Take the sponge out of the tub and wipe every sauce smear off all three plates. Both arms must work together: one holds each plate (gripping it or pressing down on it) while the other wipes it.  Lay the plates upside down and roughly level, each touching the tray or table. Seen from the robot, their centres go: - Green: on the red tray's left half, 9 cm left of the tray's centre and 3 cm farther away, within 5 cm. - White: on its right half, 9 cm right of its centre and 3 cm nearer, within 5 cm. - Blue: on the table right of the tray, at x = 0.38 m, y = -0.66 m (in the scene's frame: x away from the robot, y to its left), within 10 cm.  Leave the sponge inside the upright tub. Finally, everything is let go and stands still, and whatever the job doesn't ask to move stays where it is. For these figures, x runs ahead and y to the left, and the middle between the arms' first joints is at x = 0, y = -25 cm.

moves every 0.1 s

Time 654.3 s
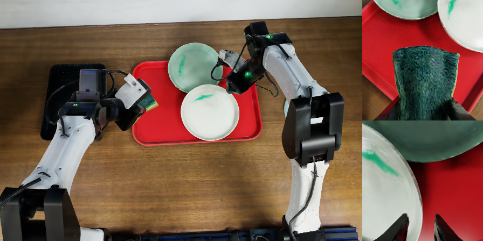C568 R537711361468595504570520569023 L470693338549577541565498424035

R492534499494507501500
R493531494494504500500
R495529490493502500500
R496527489493501500500
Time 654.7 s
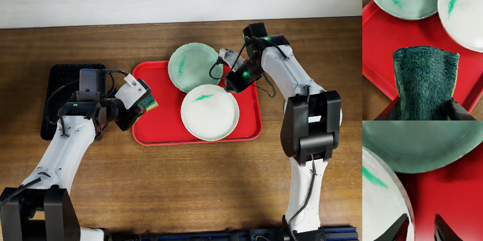C568 R536714363468594506573521566023 L470693338549577541565498424035

R496525489493501500500
R496524490494501499500
R496524490494501499500
R496524490494501499500
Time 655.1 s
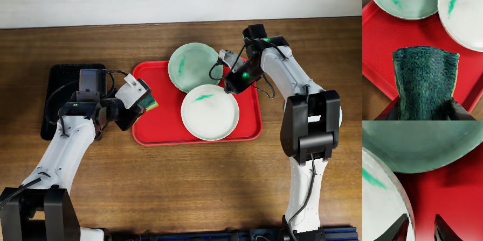C568 R536716362468594504573522565023 L470693338549577541565498424035

R496520491494500499500
R497512494497500500500
R498503498
hold
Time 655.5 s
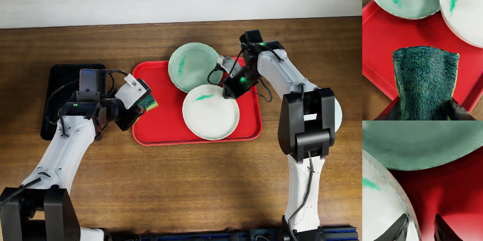C568 R535720360468595501573524563023 L470693338549577541565498424035

R499498500
R499498500
R499498500
R499498500
R499498500
R499498500
R500498500
R500498501
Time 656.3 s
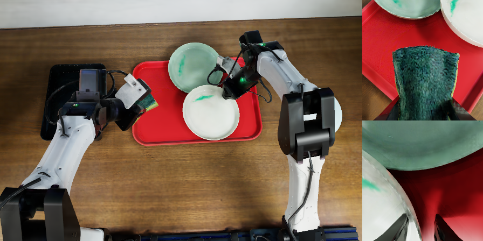C568 R535721360468595500573525563023 L470693338549577541565498424035

R500497501
R500497501
R501498502500500500476
R502498503500500500476
R504499504501500498492
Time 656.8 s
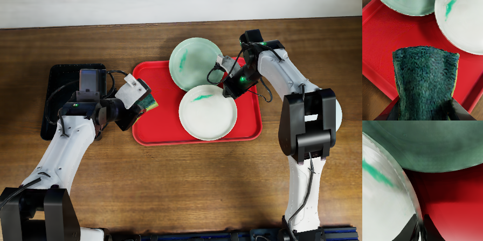C568 R534718359464593500572528563005 L470693338549577541565498424035

R507506505501500496495
R508507505501500495495
R508507505501500495495
R508507505501500495495
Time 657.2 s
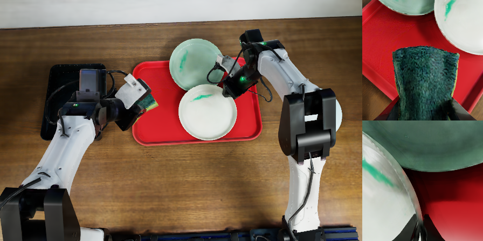C568 R533718359464593500572528563005 L470693338549577541565498424035

R508507505501500495495
R508507504501500495496
R508507503500501496496
R507508501499501496496
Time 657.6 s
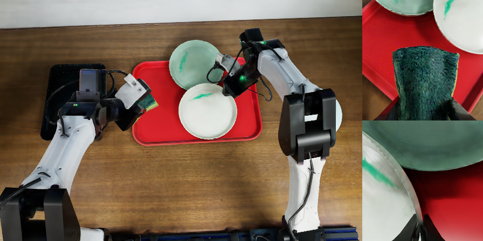C568 R533718360464593501572527564005 L470693338549577541565498424035

R507508501499501496496
R507508501499501496496
R507508500499501497496
R507508500499501497496
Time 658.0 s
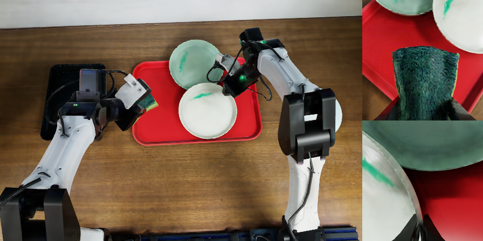C568 R533718360464593501572527564005 L470693338549577541565498424035

R507508500499501497496
R506508499499500497496 L505500501500497500490
R506508499499500497496 L510501502501494500504
R506508499499501497496 L523504504503484499500
R506508499499501497496 L534508503502476499490
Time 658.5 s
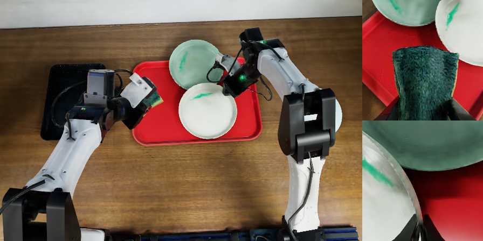C568 R533718360464593501572527564005 L476692340548574548569503428035

R506508499499501497496 L539512502500469498490
R505508499499500497496 L534514505500463498490
R505508499499500497496 L529516508500460498504
R505508499499500497496 L526519511501458498500
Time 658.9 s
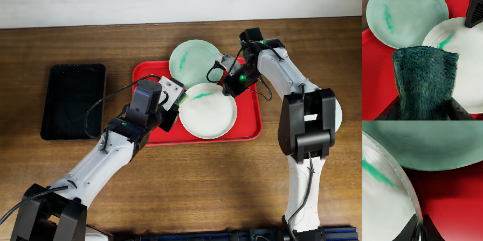C568 R533718360464593501572527564005 L494693341537569562585502447035

R505508499499501497496 L524526512501457499490
R505508499499501497496 L524523515503456499490
R505508499499501497496 L525513522508456498490
R506508499499500497496 L527506526512456497504
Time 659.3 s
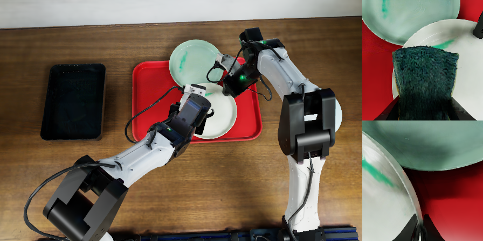C568 R533718360464593501572527564005 L506703341517571568596502473035

R506508499499500497496 L521514525512456498500
R505508499499500497496 L516522522512457498490
R505508499499500497496 L504524520511465498490
R505508499499501497496 L495521517511473498504
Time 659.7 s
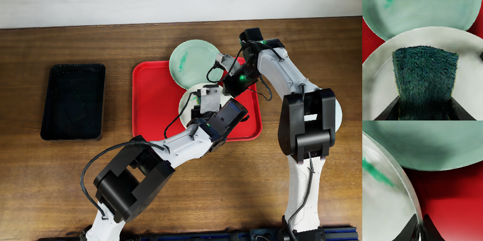C568 R533718360464593501572527564005 L516712347493567574600502508035

R505507499499501497496 L490517515509481499500
R505507499499501497496 L491517513508488501490
R505508499499500497496 L493515512506492501490
R506507499499500497496 L492514510505494503504
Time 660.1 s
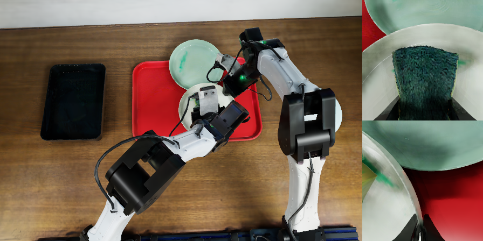C568 R533718360464593501572527564005 L515717350486563576598499519035

R506508499499500497496 L493512507503495503500
R505507499499501497496 L493513505502496503490
R505507499499500497496 L498512511501496503490
R505507499499500497496 L503511516501496504504
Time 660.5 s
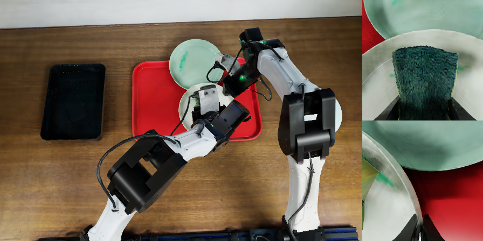C568 R534718360465593501572526564005 L516717351485561578598498520035

R505507499499500497496 L494513504500497503500
R505507499499500497496 L482517489500497503490
R505507499499500497496 L486521475499497504490
R505507499499500497496 L494525466497497506504
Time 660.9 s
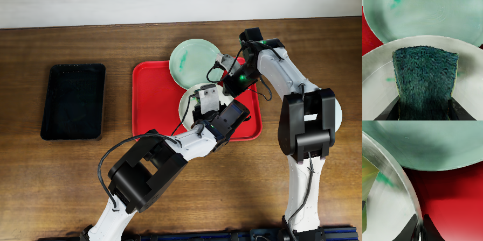C568 R534718360465594501572526564005 L516716352486559579598495521035

R505507499499500497496 L491521482497497506500
R506507499499501497496 L487517498496498505490
R505507499499500497496 L493514509495499504490
R505507499499500497496 L504512514495500504504
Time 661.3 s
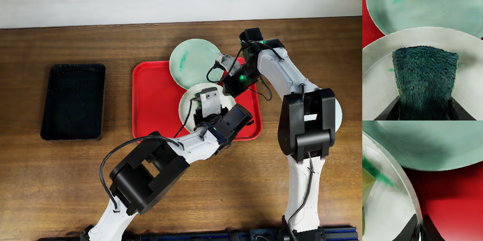C568 R534718360465594501572526564005 L517717350484560579597497522035

R505507499499500497496 L498504504497499504500
R506507499499500497496 L491497491499499503490
R505507499499500497496 L482501484499499503490
R505507499499500497496 L475503482499498503504
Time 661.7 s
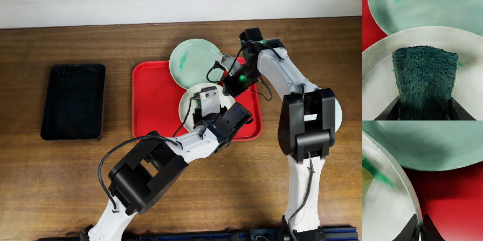C568 R534718360465594501572526564005 L515717348483561577598499522035

R505507499499500497496 L480511490500498503500
R505507499499500497496 L485517497500498503490
R505507499499501497496 L497518492500499503490
R505507499 L505521485499499504504
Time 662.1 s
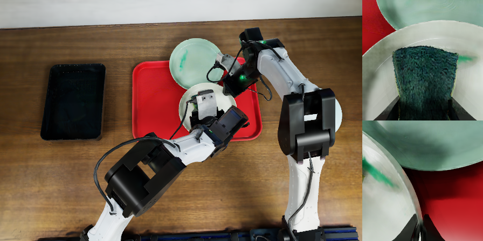C568 R534718361465594501572526564005 L514717347484560578598498522035

R505507499 L497517498499498504500
R506507499 L490514511499498503490
R505507499 L499512520498499503490
R505507499 L511511526498499503504
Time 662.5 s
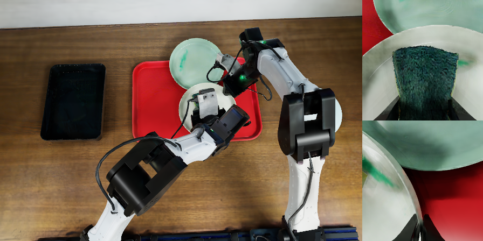C568 R534718361465594501572526564005 L515717350483559579597498523035

R505507499 L507513511498499503500
R505507499 L500514492498499503490
R505507499 L496503484497499503490
R505507499 L495491483497499503504
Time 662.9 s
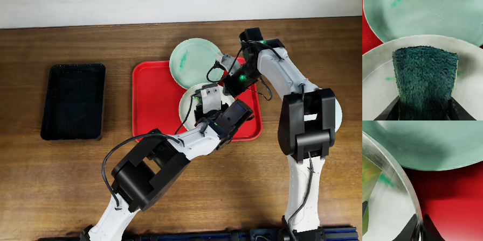C568 R534718361465594501572526564005 L517717352483560578597498523035

R505507499 L493468485497504503500
R505507499 L492446492497509501490
R505507499 L481436510497515501490
R504507499 L472437525497520501504
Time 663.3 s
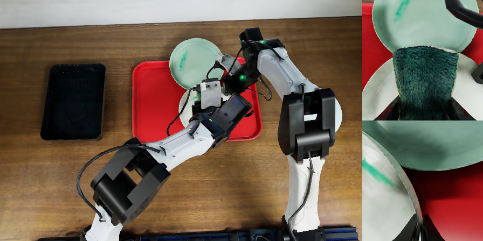C568 R534718361465594501572526564005 L516704348490564576599498515035

R504507499 L457458536494523505500
R505507499 L455477539492526507490
R505507499 L460489541491530507490
R505507499 L465487544492532505504
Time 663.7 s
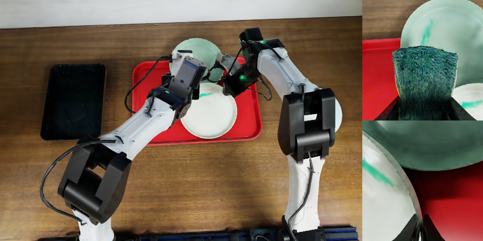C568 R534718361465594501572526564005 L497693364504571570600500494035

R505507499 L469482549494532503500
R505507499 L471488551495532502490
R505507499 L477503543494530503490
R505507499 L482509535494527502504
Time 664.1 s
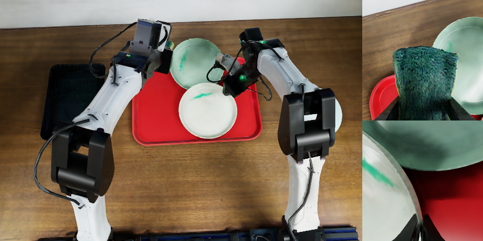C568 R534718361465594501572526564005 L483689380520576562595499470035

R505507499 L493509524497521501500
R504507499 L500506517500517500490
R504507499 L502504509500511501490
R505507499 L503504506500507501504
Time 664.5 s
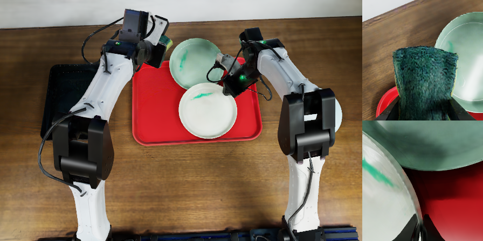C568 R534718361465594501572526564005 L482690384529577556590498456035

R505507499 L500504505500503501500
R505507499 L499505505500502501490
R505507499 L498505505
R505507499 L498505505500500501504
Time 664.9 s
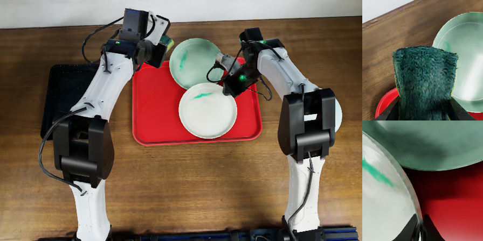C568 R534718361465594501572526564005 L483690384530577556589498454035

R505507499 L497505504
R505507499 L498502503500500501490
R505507499 L498500503
R505507499 L499499501500500501504
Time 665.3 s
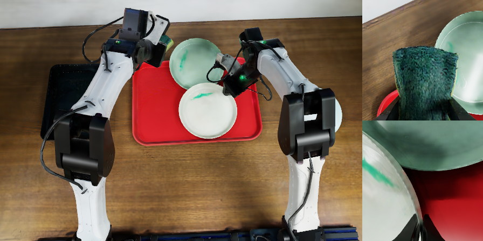C568 R534718361465594501572526564005 L482691385530577556589499454035

R504507499
R504507499 L499501500500499500490
R505507499
R505507499 L499501500500499500504
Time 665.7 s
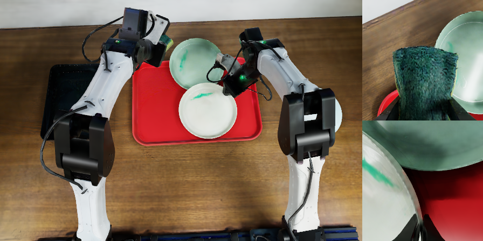C568 R534718361465594501572526564005 L482691385530577556589499454035

R505507499 L504503494501498500500
R505507499 L509504489502496500490
R505507499 L522510469503492501490
R504507498 L535507452505488501504
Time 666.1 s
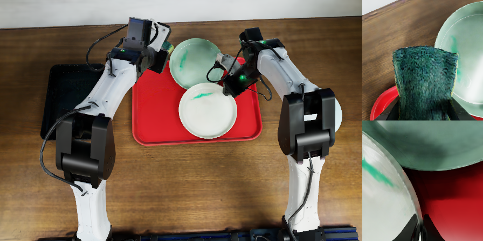C568 R534718361465594501572526564005 L484697382526577558590501457035

R505507499 L547499443508486500500
R505507498 L546496443510483499490
R505507499 L536504445510480499490
R505507499 L529513446509478500504
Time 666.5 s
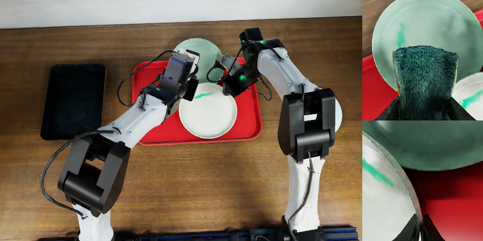C568 R534718361465594501572526564005 L504700363521570568594505465035

R505507499 L524524451509477500500
R505507499 L522529457510477500490
R505507499 L507530474508479500490
R504507499 L494538488505482501504
